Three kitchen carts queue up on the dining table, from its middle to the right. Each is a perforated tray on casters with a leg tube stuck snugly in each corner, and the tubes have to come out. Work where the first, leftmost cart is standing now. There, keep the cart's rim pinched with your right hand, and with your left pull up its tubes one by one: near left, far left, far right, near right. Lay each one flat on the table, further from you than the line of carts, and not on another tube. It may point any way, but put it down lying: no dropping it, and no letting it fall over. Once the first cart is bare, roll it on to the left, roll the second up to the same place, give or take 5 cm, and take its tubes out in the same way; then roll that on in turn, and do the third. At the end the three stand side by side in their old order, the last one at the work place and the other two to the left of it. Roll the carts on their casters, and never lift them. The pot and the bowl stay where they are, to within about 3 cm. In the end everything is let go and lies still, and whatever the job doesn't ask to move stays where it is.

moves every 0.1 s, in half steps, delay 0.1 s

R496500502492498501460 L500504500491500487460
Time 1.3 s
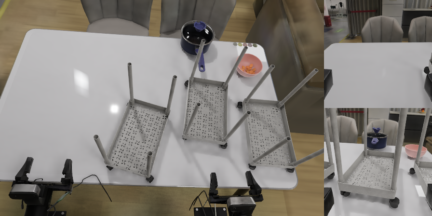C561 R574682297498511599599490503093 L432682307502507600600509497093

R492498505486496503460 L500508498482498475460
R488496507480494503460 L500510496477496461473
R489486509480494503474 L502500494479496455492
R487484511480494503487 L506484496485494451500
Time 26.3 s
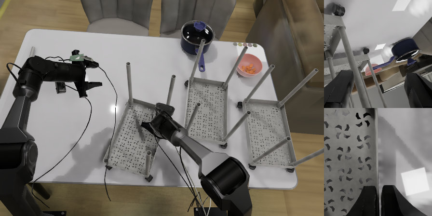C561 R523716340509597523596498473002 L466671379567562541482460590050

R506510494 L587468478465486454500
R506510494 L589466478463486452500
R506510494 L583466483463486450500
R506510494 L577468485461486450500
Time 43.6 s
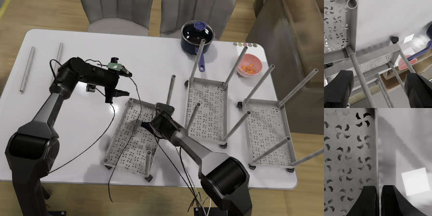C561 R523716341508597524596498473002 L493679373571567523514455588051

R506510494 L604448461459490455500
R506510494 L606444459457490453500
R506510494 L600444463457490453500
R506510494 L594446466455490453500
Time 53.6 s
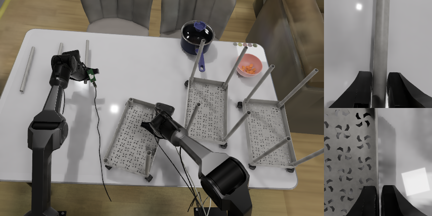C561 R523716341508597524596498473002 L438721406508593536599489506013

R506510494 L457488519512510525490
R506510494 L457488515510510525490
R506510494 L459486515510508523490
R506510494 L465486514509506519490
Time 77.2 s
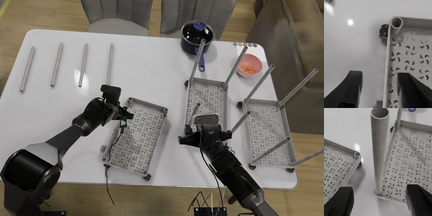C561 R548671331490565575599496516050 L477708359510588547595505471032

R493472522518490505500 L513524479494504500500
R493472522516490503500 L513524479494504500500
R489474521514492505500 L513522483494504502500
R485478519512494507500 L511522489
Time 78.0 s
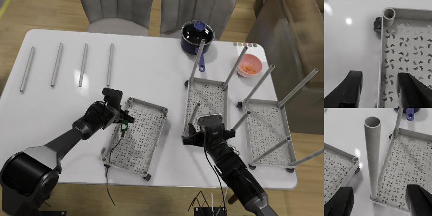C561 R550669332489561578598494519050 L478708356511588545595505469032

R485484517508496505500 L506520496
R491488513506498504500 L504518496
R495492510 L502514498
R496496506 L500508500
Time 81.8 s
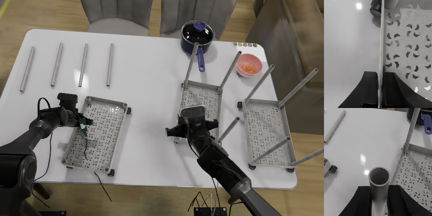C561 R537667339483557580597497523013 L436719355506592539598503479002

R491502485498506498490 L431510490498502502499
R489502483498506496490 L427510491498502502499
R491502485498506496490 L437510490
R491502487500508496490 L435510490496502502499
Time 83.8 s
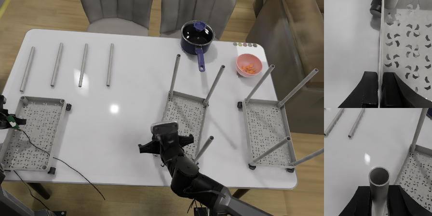C561 R517667326480558579597500525013 L376719351499592539600504492002

R514500505503512490490 L460504499
R516498505503512490490 L468504498
R518498507503510490490 L476504498
R520500507503510490490 L488504499
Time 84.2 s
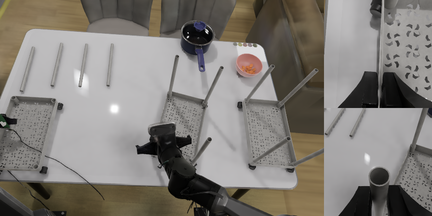C561 R515667325480558579597500524013 L368719351498592539600504494002

R518500507503510490490 L492504499500504498499
R518500505503510492490 L492504499
R516498505503512492490 L490504499
R516498505503512492490 L488504501500504498499
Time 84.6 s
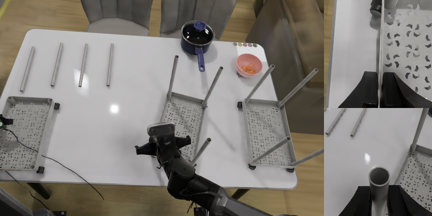C561 R515667325480558579597500525013 L365719351498592539600504495002

R516498505503512490490 L488504501
R518498507503512490490 L494502500
R521500509505510490490 L498502502
R523498509505510490490 L504502504
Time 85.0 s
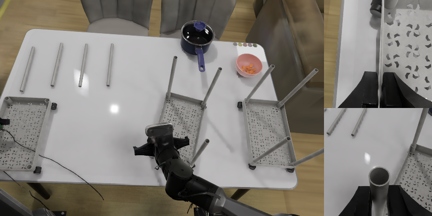C561 R514667324480558579597500524013 L363719350498592539600504495002

R523498509505510490490 L506502504
R523500509505510490490 L506502502
R525500508503510490490 L506502502
R523500509503510492490 L506502502
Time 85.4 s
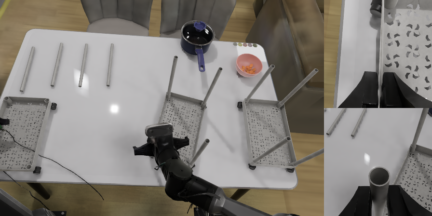C561 R514667324481558579597500524013 L363719351498592539600504495002

R518500507503508492490 L506502502
R512500503502504494490 L504502502
R508500501
hold
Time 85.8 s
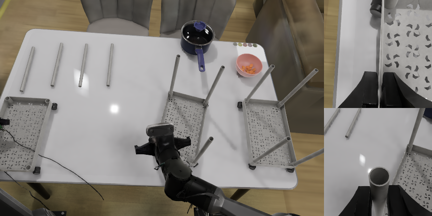C561 R516667325485557580598497521013 L363719351499592539600503493002

hold
hold
hold
hold
hold
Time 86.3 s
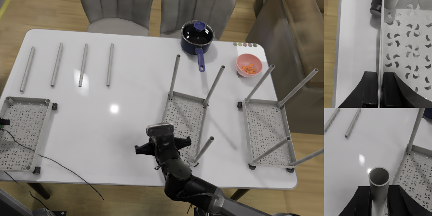C561 R516667325485557580598497521013 L363719351500592539600503493002

hold
hold
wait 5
R500500500500502502526 L500500500500498500533
R500500500500502502526 L500500500500498500533
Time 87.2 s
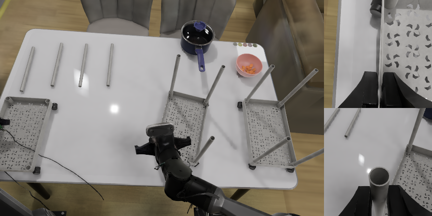C561 R516667325485557580598496521016 L363720351500592539600504492007

R500500500500502502519 L500498500500496498522
L500494502502492496500
L502494502502492496500
L502494502502494498500
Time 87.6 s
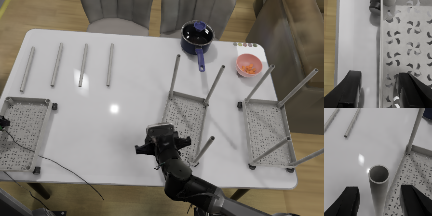C561 R516667325485557580598497521038 L363720350499592538599504491034

L502494502
R501500488 L500480500
R504500476 L500466500506500500500
R507498459 L502446500510500499500
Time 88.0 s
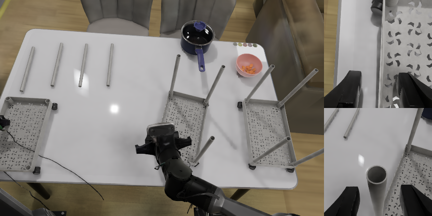C561 R516667325485557581598497520038 L363719350499592538600504493034

R511496447 L504434502514502499500
R521498455495496488494 L516432501515492491500
R530504468493496478494 L528434502515484485500
R539514487486492465500 L546442501512474475508
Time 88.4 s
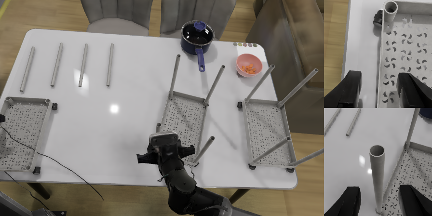C561 R518664318485557581598496520034 L363710351499589545600503497034

R544520499481490459500 L558450500510470469508
R547522517477490457500 L568456500506468466511
R548526529475490456500 L580460503504468464508
R547534543471490460500 L586462504502468462506
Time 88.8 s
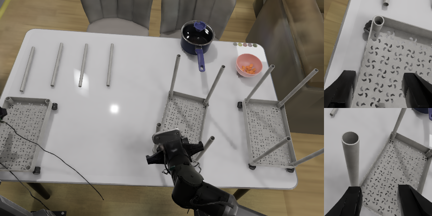C561 R527665319496566575594478524033 L371701351502587549598490515046

R544546553470492464500 L590464502502470462500
R525540538476494477500 L564478502500480472500
R524542536477498485500 L562482500500482474500
R531548540475502492500 L566484498500480470500
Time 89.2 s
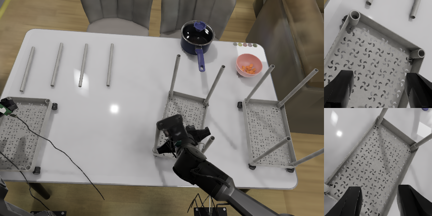C561 R535670326508576565589465530033 L383695351507586551592474531050

R528544536478502493500 L562486498500482472500
R528550536478506501500 L566484498498482470500
R531554538478512507500 L570482495498482468500
R524548535481514509500 L564486496498484472500
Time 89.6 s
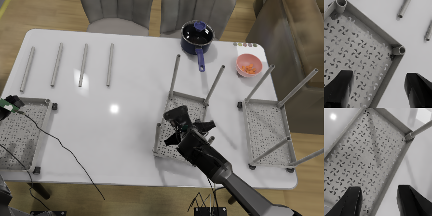C561 R543676332515582555589464529033 L392691351512584552583463541050

R524552535481518513500 L566486494498484470500
R524556536481522517500 L572486491496482466500
R518548531485520517500 L562490494496486470500
R520552529485524519500 L566488492494484468500
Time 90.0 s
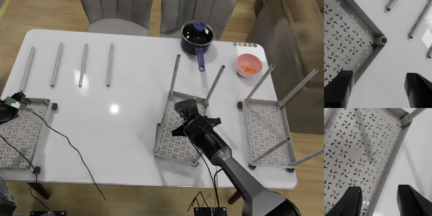C561 R551684337519588543593470520033 L402687349517582554572452550050

R524558531485528523500 L571486487494482464500
R516546523489522521500 L559492490494484470500
R516550523489526523500 L561492488494484466500
R518552523490530525500 L567490486492482464500
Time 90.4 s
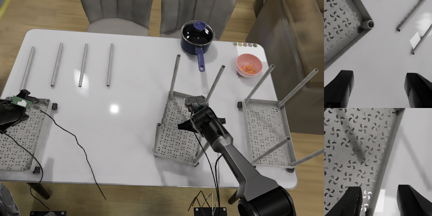C561 R557693340519593533597477508033 L411683348523580555558444558050

R511540519491526521500 L555496488492486470500
R509540515493524520500 L555496486492488470500
R507536516493524522500 L553498487490488471500
R507538516493526522500 L553498485490488471500
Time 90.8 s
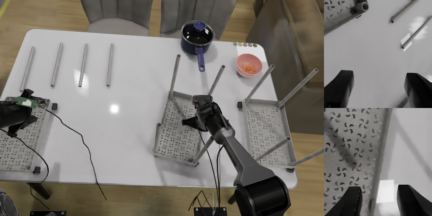C561 R562700343518595525598483496033 L419679345527578556544438565050

R499526512497518518500 L540502491492492476500
R495520508499516516500 L536504492493494478500
R493516509499514516500 L534506494493496480500
R495516508499514516500 L534506494491496481500
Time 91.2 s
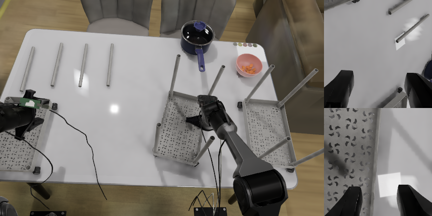C561 R565705344516597520598487487033 L425677343531576557534435568050

R492514507499512516500 L530508494491496483500
R490512507499512516500 L528508494491496483500
R490512507501512516500 L528508494493498482500
R490512507501512514500 L528508496493498482500
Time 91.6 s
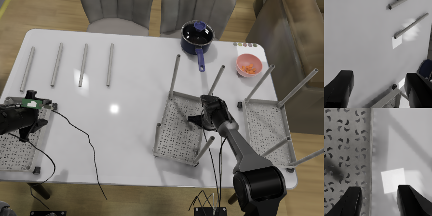C561 R566707344514598517598489482033 L428675342533575557527435571050

R488510507501510514500 L526510496493498484500
R486506505501508512500 L520512501493500488500
R484502503503506512500 L516514501493502490500
R482498503503504512500 L512514503493504492500
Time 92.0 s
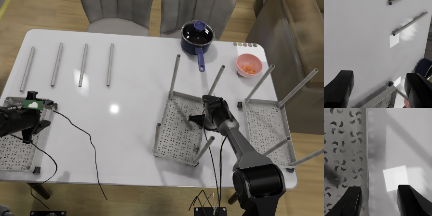C561 R567709344513598515597490479033 L430675341534574557523434572050

R482498503503504512500 L510514503493504492500
R484498503503504512500 L510514503493504492500
R486498503503502510500 L510514505493504492500
R492498501 L508514505496502494500
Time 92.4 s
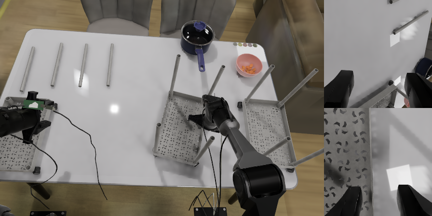C561 R566709345510598516597494476033 L431675341535575556523435572050

R496498500 L504510506
L502504504
hold
hold
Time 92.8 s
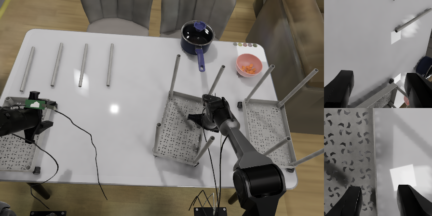C561 R565709345508598516597496476033 L431676341537575555522435573050

hold
hold
R500520498490500501500
R500540496482500503500
R500552498484502503500
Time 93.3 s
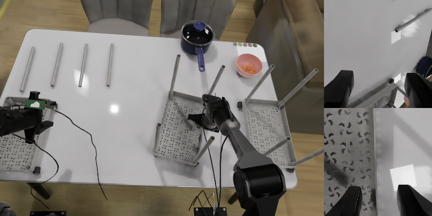C561 R565710345508599515597496477033 L432676341537575555522436573050

R500556496488502501500
R500538496492500501500
R498524498
R500516496496500500467
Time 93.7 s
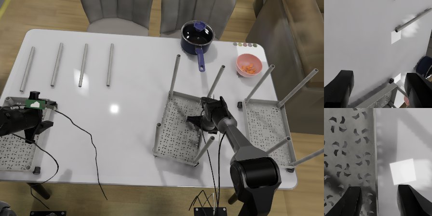C561 R565716345507599510597496477033 L432676341537575555522436573050

R500512496496500500467
R500512496496500500482
R500512494
R502512494
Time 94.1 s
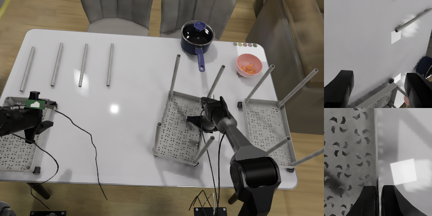C561 R565716345506599511597496477003 L432676341537575555522436573050

R500510494
R490512493 L515496487495494490500
R479512491 L531492476491486481500
R461512486 L544490463486480471500
R447512483 L553490452484480467500
R432512478496498498498 L557490448482480463500
